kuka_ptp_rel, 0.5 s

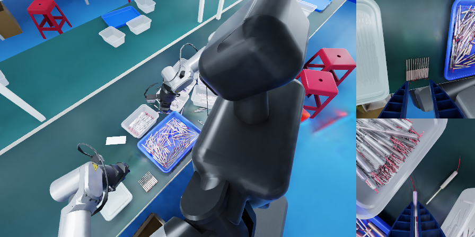R joints -52 -58 72 -96 124 -51 122, 402 -203 32, 27 13 -95, 45 -89 0, 5. L joints -54 75 -59 -103 -83 -68 -114, 335 213 151, -6 -32 -94, -20 -92 33, 29. Camera 62 257 917, 22 -45 -86, -90 -44 0

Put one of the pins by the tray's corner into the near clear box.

R: PTP_REL {A1 2.59, A2 -13.36, A3 -3.89, A4 -23.38, A5 3.14, A6 -7.79, A7 9.59}
R: GRIP(0.0)
L: GRIP(29.9)
